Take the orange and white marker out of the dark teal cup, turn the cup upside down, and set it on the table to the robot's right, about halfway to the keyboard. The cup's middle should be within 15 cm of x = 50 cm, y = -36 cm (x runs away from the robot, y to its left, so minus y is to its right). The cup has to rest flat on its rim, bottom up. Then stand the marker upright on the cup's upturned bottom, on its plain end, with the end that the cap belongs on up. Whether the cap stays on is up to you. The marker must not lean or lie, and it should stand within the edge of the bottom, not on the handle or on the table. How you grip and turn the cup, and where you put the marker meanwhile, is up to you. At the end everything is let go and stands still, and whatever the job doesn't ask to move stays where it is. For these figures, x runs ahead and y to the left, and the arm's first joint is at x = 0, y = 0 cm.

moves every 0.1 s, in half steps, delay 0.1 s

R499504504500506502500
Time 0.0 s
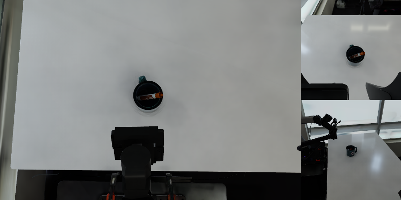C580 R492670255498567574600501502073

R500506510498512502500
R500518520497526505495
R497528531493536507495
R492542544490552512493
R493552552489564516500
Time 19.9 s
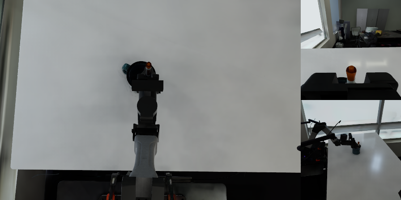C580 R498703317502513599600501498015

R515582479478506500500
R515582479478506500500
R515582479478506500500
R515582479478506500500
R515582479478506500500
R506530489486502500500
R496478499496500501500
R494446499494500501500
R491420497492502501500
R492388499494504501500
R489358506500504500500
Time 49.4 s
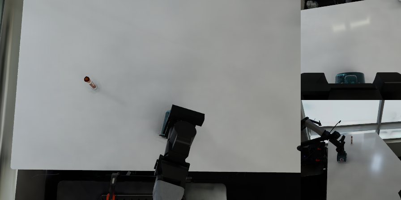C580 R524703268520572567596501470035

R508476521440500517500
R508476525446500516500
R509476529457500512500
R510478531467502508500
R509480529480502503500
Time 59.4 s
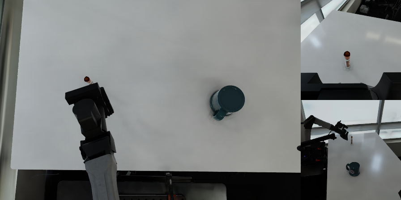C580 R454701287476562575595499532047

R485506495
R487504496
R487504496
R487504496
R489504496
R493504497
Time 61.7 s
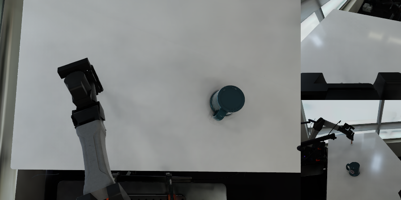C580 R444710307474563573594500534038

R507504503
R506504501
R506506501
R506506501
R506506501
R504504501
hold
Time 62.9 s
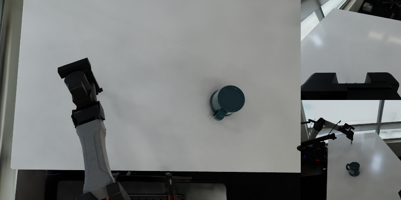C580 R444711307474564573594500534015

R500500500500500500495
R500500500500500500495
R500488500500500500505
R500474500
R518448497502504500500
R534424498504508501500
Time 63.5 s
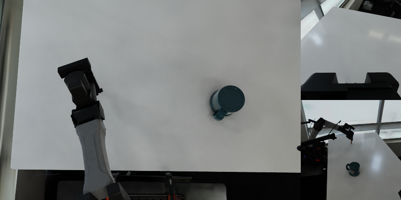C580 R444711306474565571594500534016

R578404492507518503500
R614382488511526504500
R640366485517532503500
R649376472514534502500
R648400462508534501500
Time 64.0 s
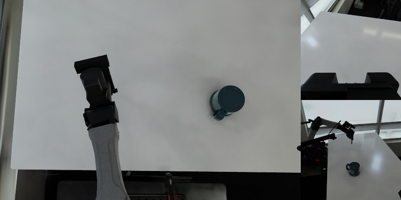C580 R463698305483565574598501522016

R649424457504534499500
R651438457502534498500
R652444455502536498500
R652448455504536497500
R652450453506536497500
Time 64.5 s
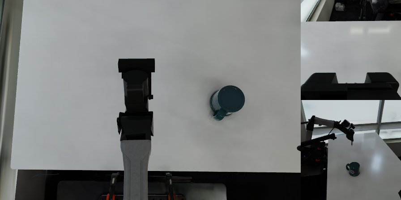C580 R494686299500565576600502498016

R654462450504536497500
R653470449504536497500
R649478449502534498500
R646480450502532498500
R630478457504528497500
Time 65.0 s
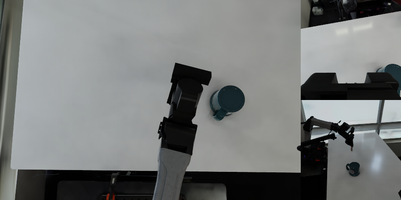C580 R528683292521565573596502472016

R618474467505526495500
R593474477505518495500
R579478486503516495500
R555488492501510496500
R542494495499506496500
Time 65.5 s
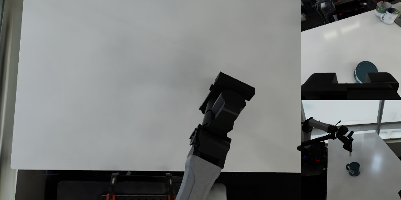C580 R551681285534564569589502454016

R524492496
R512488500
R508486501
R506486501
R506488499
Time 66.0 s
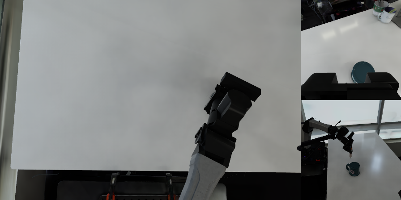C580 R554682284535565568588501453016

R506488499
R506488499
R504490499
R502494500
hold
hold
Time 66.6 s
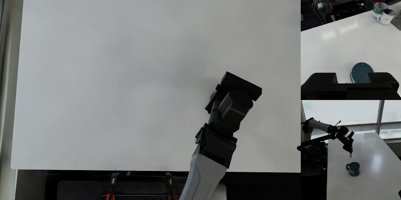C580 R554681285536564568589500453016

R511498502500502500500
R523498506502504500500
R549502514502508500500
R568512518500510502500
R577522521498512502500
R575526519498512502500
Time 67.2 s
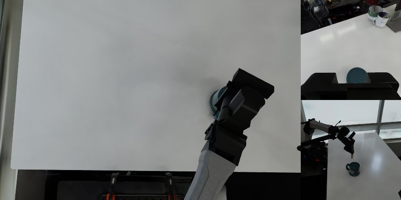C580 R563679287540562567586500449016

R549532516498508502500
R530536511
R512534508
R504530509
R499532506
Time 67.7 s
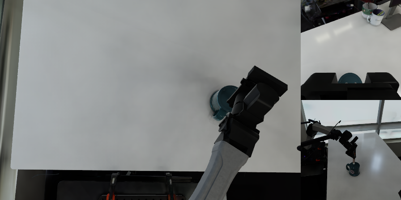C580 R572684289543563565584500445016

R496540501
R493546497495500505500
R491546494493500505500
R493542495493500505500
R493540495493500505500
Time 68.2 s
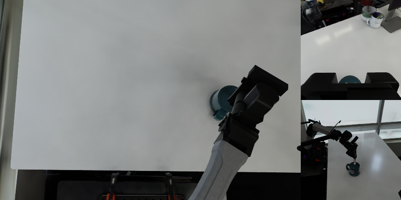C580 R573683290543561567584500445016

R493540495495500505500
R493540495495500505500
R493536495495500505500
R495522497
R498510498
hold
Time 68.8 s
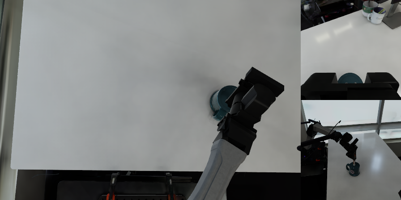C580 R572688289542563565584500445016

hold
R498502498
R498502498
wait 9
R498502498498500500531
R498502498498500500531
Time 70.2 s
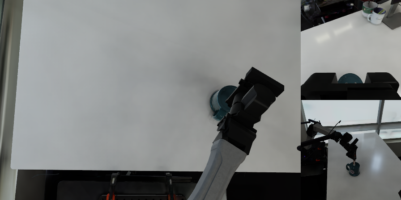C580 R573688289543563565584500445021

R500502498498500500519
R504492501
R505488505
R503488506
R497484496
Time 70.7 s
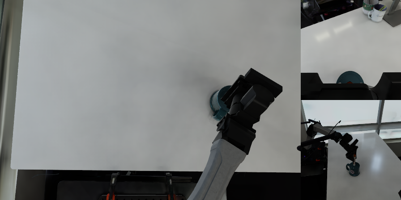C580 R572690288542565564584500445046

R491482485
R477474461
R463462442
R457426430509500492500
R455400429514500489500
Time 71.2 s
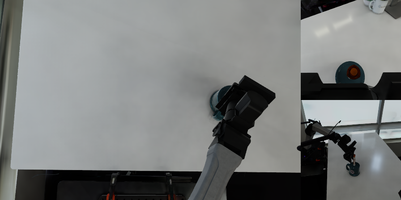C580 R567694281539569560584500445046

R460400436514500489500
R466418445511500492500
R474446458507500495500
R477468463
R484478476
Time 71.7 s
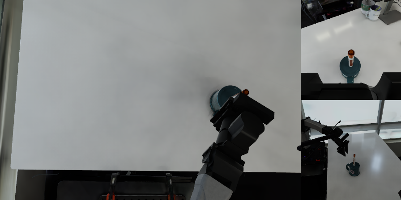C580 R560681271542564564584500445046

R489478484
R494476489
R494476489
R494474491
R494474491
R497476492
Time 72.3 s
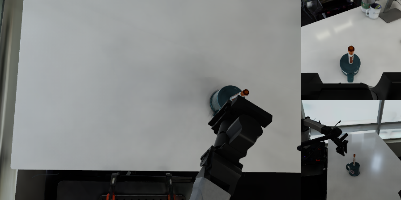C580 R559680269542565564584500445046

R497486494
hold
R500506500
R502506500
R502504502
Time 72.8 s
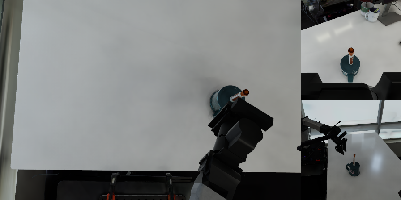C580 R558678268543563565584500445046

R500504502
R500504502
R502504502
R502504502
hold
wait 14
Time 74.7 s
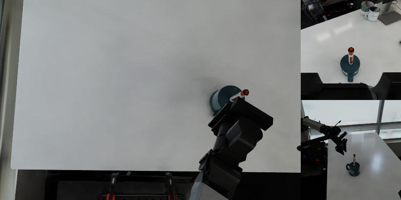C580 R559678268542563565584500445046

hold
hold
hold
hold
hold
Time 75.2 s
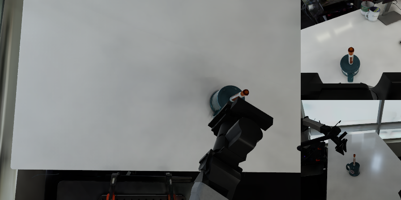C580 R559678268542563565584500445046

done
